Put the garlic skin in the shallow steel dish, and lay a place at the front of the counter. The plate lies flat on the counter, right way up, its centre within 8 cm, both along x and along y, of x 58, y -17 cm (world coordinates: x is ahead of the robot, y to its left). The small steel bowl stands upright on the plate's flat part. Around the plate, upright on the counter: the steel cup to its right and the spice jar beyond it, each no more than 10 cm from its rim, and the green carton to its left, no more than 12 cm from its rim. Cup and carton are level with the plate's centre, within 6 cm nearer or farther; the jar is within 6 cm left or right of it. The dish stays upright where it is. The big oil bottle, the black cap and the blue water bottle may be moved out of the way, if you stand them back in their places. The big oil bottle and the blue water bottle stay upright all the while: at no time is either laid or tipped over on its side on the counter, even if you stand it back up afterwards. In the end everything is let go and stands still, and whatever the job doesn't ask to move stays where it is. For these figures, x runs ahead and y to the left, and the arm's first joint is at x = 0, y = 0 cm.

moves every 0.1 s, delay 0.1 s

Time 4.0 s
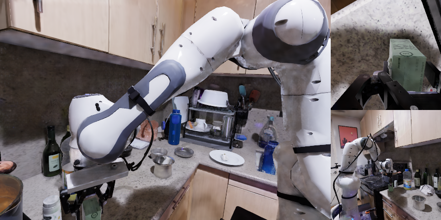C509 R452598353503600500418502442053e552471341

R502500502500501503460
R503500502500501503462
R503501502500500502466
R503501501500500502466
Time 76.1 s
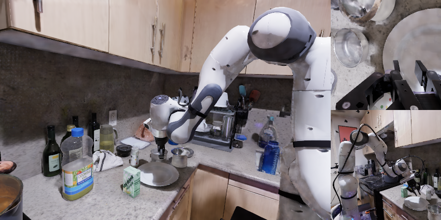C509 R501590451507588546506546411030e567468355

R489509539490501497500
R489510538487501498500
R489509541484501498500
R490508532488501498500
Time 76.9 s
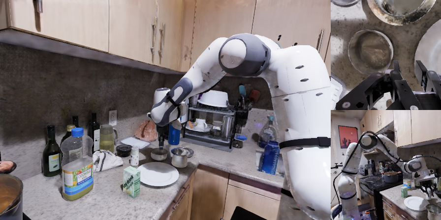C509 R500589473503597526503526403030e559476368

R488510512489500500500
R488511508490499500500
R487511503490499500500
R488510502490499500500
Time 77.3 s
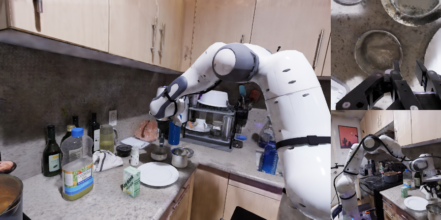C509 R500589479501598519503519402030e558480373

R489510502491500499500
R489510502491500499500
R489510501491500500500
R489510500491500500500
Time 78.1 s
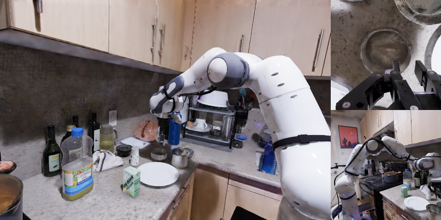C509 R499589484498599512502512401030e556484379

R490510489495499498500
R491510489495500498500
R492509492496500498500
R494506495
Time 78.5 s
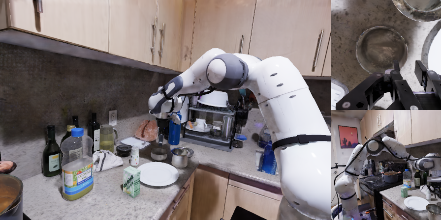C509 R498591482499600508504508400030e556485380

R498503499
hold
hold
R501498499
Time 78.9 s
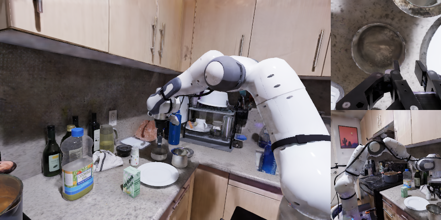C509 R497592482500600507504507400030e555486380

hold
R500499498
hold
hold
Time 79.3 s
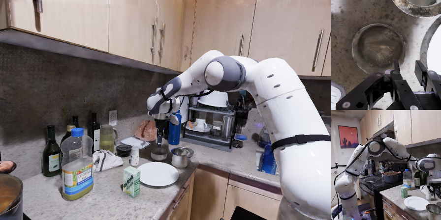C509 R497592482500600507503507400030e555486381

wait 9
R502514500
R503530500
R502530501
R501536504
R499537507
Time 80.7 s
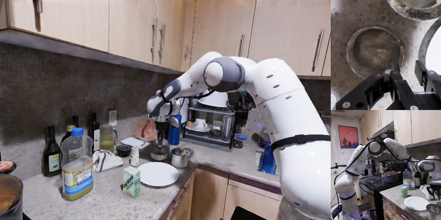C509 R498597480501600506503506400030e554487381

R498536508
R498534508
R498532508
R498530508
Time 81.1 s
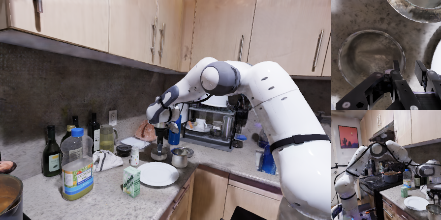C509 R498606480502600506503506400030e552490383

R498523507501500502471
R497516507501500503471
R497510507501500503474
R497507506501500503484
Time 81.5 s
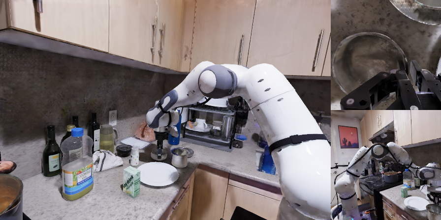C509 R498610481502600506503506400007e552492385

R497506506501500502494
R497506506
R498506505
R498506504
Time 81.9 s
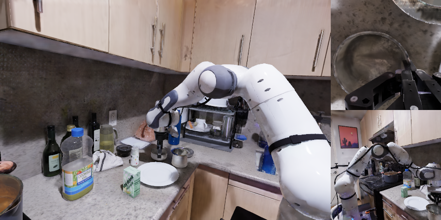C509 R498610482501600507503507400004e552492385

R499506502
R499506501
R499506501
R499506500
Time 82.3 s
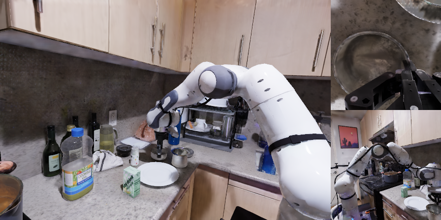C509 R498610482500600508502508400004e552492385

R499491500
R499476500
R499461500
R500447500
R502451498
R504462496
R505475495
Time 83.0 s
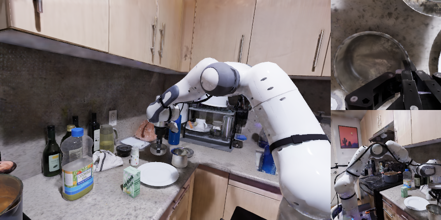C509 R496600484499600508502508400004e553490384

R506485495
R506488495
R506488495
R505488497
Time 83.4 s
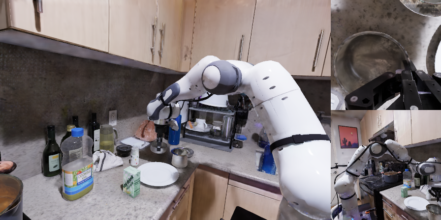C509 R496599483499600508502508400004e554489383

R504489498
R503493500
R503497500
R502501501
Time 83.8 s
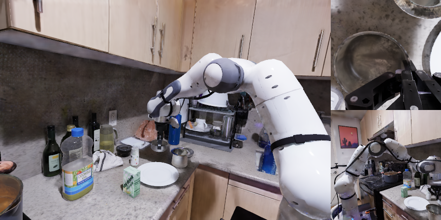C509 R497596482500600507503507400004e555487382

R501503500
R500503500
R500503500
R499503500
R499503500
R499503500
R499503500
R499502500
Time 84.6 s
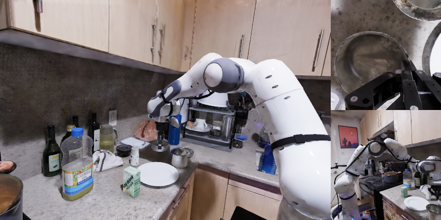C509 R498596482500600507503507400004e555487382

hold
hold
hold
hold
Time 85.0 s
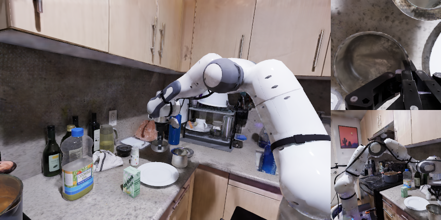C509 R497596482501600507504507400004e554487381

hold
R488496492501499502497
R477492482502497504497
R478492481502497504497
R483492468501498503497
R491491458
R496490450
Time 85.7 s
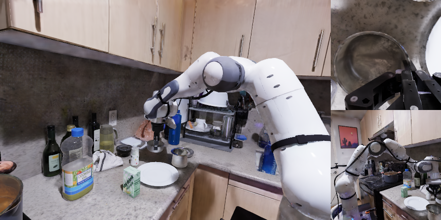C509 R491596476499600509507509401004e554485378

R500490458
R506491456500502501497
R511492453500503500497
R514494448499504499497
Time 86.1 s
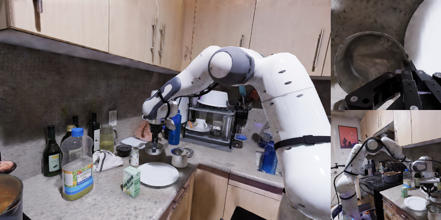C509 R490595467499600508506509401004e555481373

R512494457500503500497
R512493455500502500497
R512493454500502500497
R513494449
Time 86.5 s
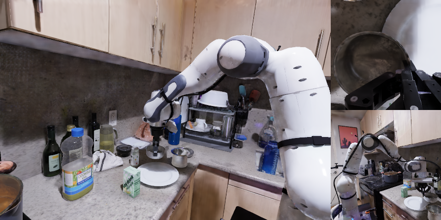C509 R493596454501600507503507400004e559475367

R510493458500502500497
R509494456
R508495455501500501497
R508497451
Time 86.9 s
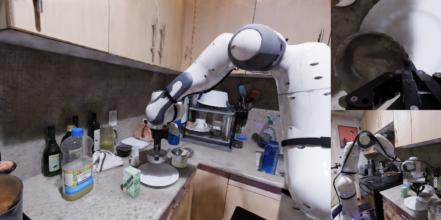C509 R496596442502600507502507400004e563471361

R507497461
R506504468
R505509476501500502497
R504513480
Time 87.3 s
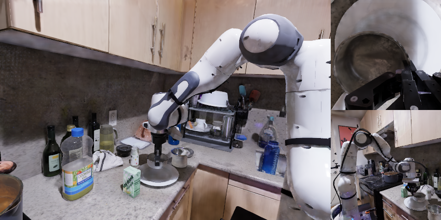C509 R497598433502600507503507400004e566469357

R502510485
R501509490
R499508495
R498508498
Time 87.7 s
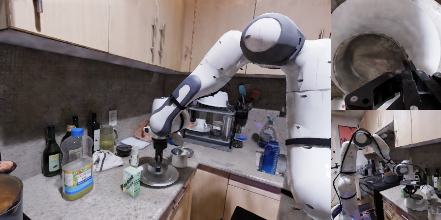C509 R498602429501600507503507400004e566469357

R498509499
R497510499
R497510500
R496510500
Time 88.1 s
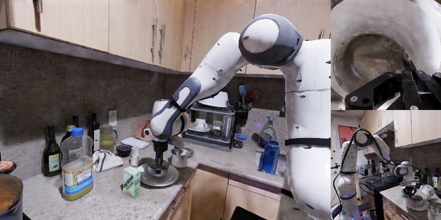C509 R499605429501600507503507400004e565469358

R496508500
R496505500
R496503500
R496501500
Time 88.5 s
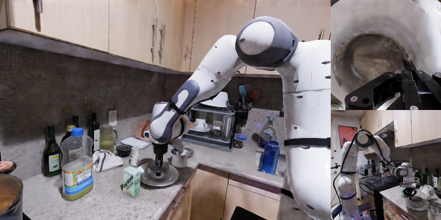C509 R499607429501600507503507400004e564470359

R496500500
R496499500
R496499500
R497500500
hold
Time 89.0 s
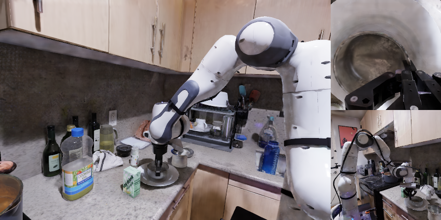C509 R498607428501600508503508400004e564470359

hold
hold
hold
hold
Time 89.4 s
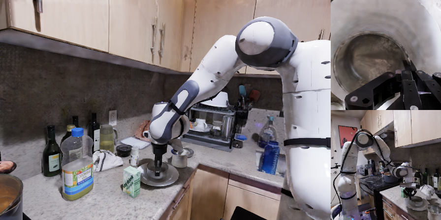C509 R498607429500600508502508400004e564470359

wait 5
R500502500
R500504500
R500506500
R500507500
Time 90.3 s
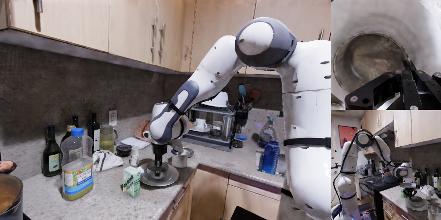C509 R498608429500600508502508400004e564470359

R500506500500499500529
R500504500500499500529
R501503499499499500526
R501503499499499500516
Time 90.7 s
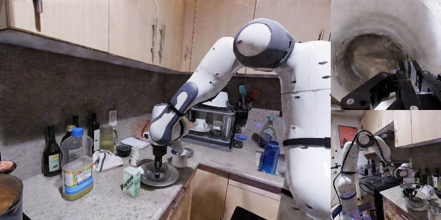C509 R497609429500600508503508400021e563471360

R501501500499499500507
R500501500
hold
hold
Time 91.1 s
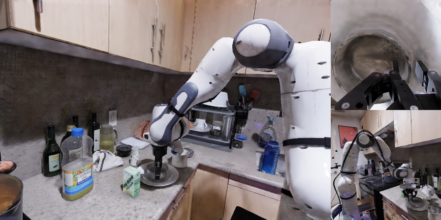C509 R498610429500600508503508400033e563471360

hold
hold
hold
hold
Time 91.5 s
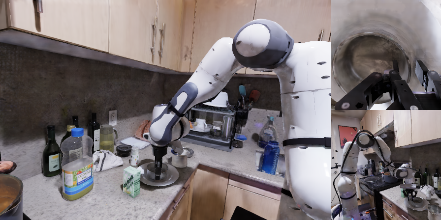C509 R498610429500600507504507400033e563471360

R499488499
R500477499
R500459499
R502443497
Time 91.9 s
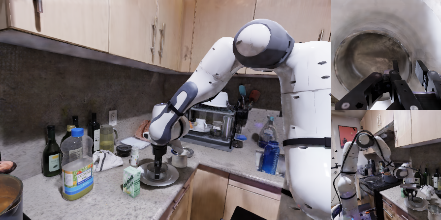C509 R497608429500600507504507400033e564470359

R503432495
R505427494
R506434493
R507444494
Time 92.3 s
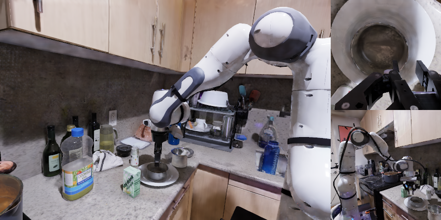C509 R496589429499600507503507400033e571466353

R507464494
R507480495
R506492496
R506496497
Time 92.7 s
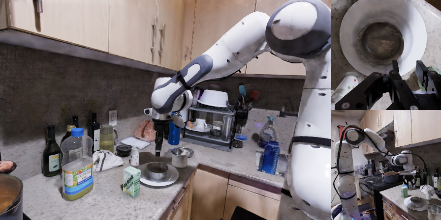C509 R496580429498600507503507400033e576465350

R505497497
R504497498
R503496499
R502496499
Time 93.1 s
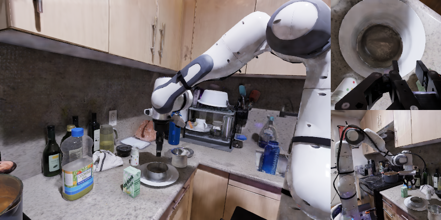C509 R497580428500600506504506400033e576464349

R501497499
hold
hold
hold
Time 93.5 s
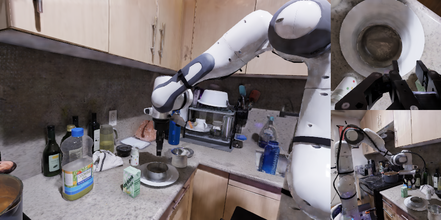C509 R497579428500600507504507400033e577464349

hold
hold
hold
hold
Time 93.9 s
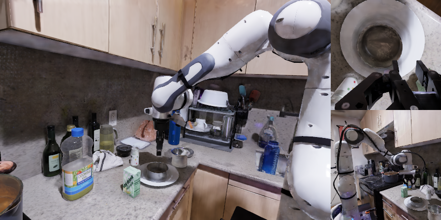C509 R498579428500600507503507400033e577464349

hold
hold
hold
hold
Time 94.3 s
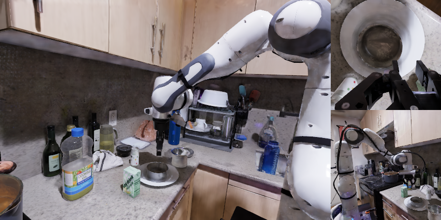C509 R498579428500600507503507400033e577464349

hold
hold
hold
hold
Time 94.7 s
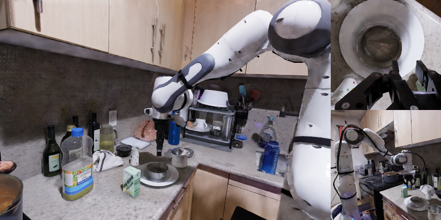C509 R498580428500600507503507400033e577464349

hold
hold
hold
hold
